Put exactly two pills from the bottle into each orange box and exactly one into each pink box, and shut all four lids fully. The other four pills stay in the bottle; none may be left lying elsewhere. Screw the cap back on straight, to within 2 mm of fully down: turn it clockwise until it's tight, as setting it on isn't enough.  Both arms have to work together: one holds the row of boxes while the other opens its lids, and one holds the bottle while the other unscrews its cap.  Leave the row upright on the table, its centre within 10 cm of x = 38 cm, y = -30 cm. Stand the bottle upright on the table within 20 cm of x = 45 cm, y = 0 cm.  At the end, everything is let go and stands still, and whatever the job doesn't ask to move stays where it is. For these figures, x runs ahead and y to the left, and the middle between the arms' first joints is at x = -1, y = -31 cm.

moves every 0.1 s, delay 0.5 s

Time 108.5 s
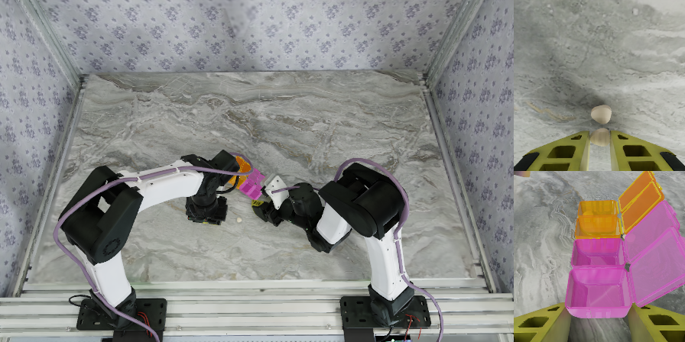C560 R501736369428541556562500579037 L470735350500600499599500489011

L540484518479447487490
L537488516481452488490
L533494513482457489490
L523503508485469492490
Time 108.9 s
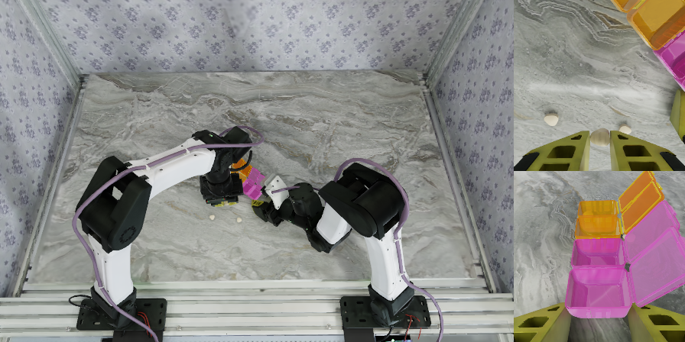C560 R501736369428541556562500579037 L482728360508600495598493520011

L517509507489478493490
L512508507494487494490
L510505507497492494490
L507501505498495494490
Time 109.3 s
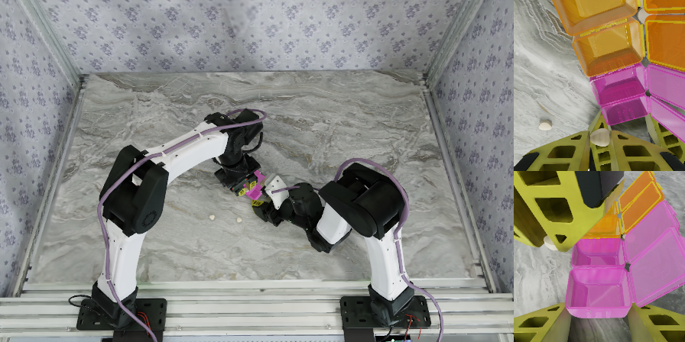C560 R501736369428541556562500579037 L495726367522597489577489563011

L505499503498497494490
L503498501497498495490
L502498500497499496490
L501499499496499496490
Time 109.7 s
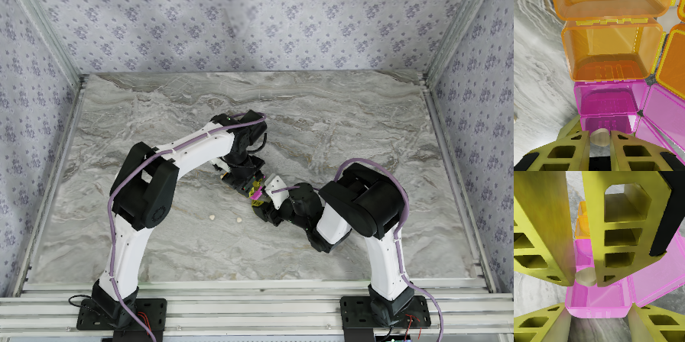C560 R501736369428541556562500579037 L499730369527595486562494578011

L501499499496499496490
L500499500497499497490
hold
hold
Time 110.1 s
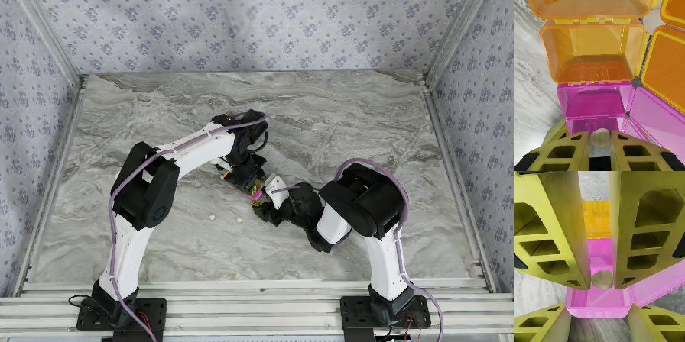C560 R501736369428541556562500579037 L500730370529595488560492580011

hold
hold
hold
hold
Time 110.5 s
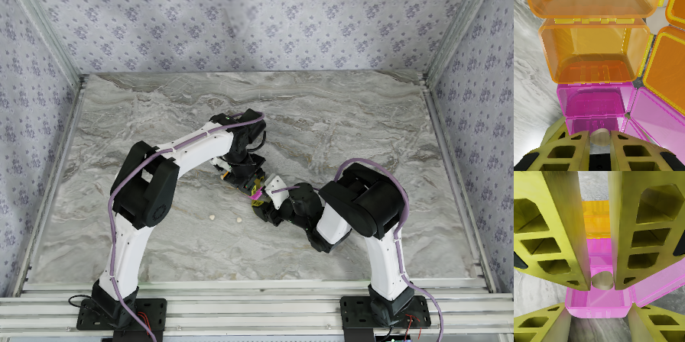C560 R501736369428541556562500579037 L500730370531594486559493581011

L499500500500500501514
L499500500500500501511
L499500500500500500509
hold
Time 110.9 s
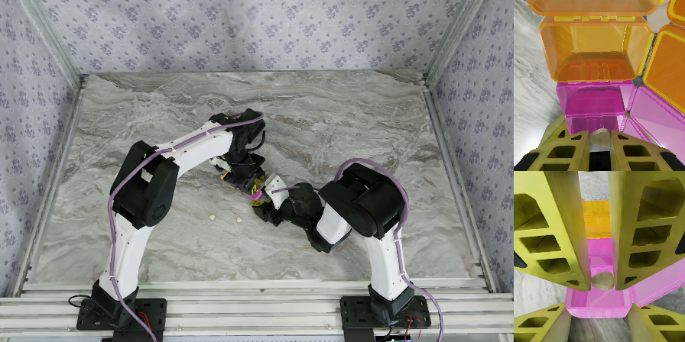C560 R501736369428541556562500579037 L501730370532593485558493581011

hold
hold
L498492499
L497484498501501501500
L487474491503506503500
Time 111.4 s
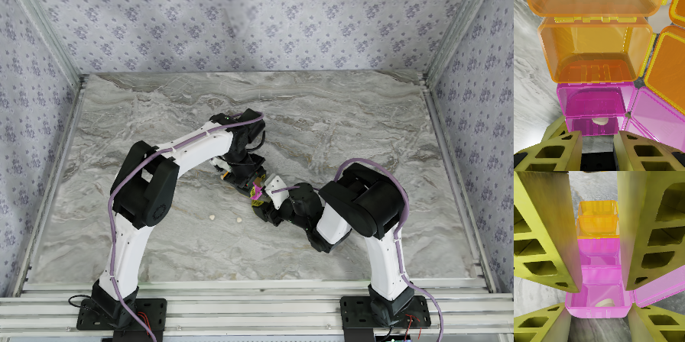C560 R501736369428541556562500579038 L500730370532593485559493581021

L477465487505511505500
L460466479511521510500
L445470473516529513500
L435487467518534517500
L433501468518537519500
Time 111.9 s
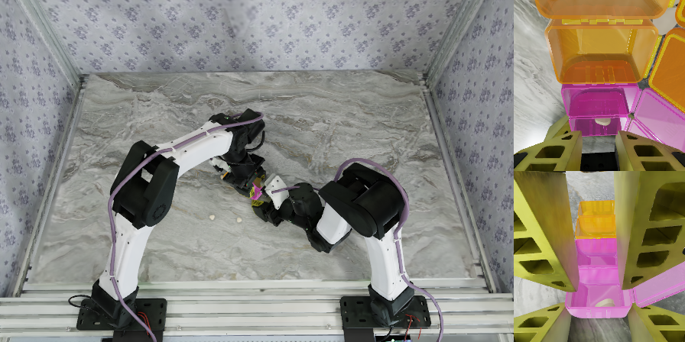C560 R501736369428541556562500579038 L500730369531594484559494581021

L445512478517533517500
L459516489517528513500
L479516503515520507500
L491514508513514503500
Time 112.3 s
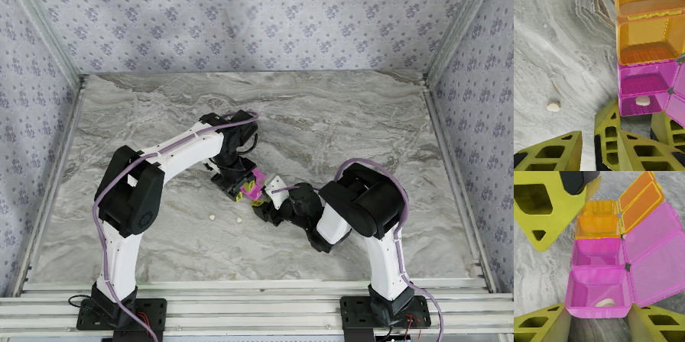C560 R501736369428541556562500579038 L490724362522596485572495569021

L500505512512510500500
L502500510510507500500
L502496508508505500500
L501495506507504501500
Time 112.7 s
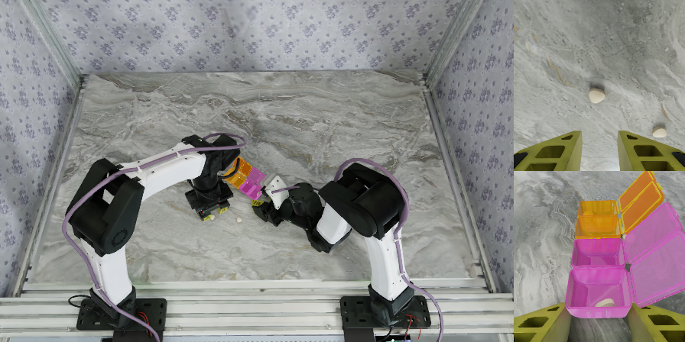C560 R501736369428541556562500579038 L472730351502599487588504547021

L500495504506504501500
L500495504506504501500
L500495503505504501500
L500495503504502500500
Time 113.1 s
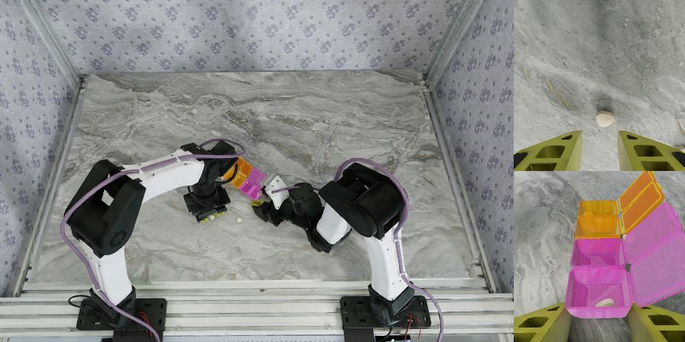C560 R501736369428541556562500579038 L470734352501600492591502541021

L500495502503501500500
L500498501
hold
hold
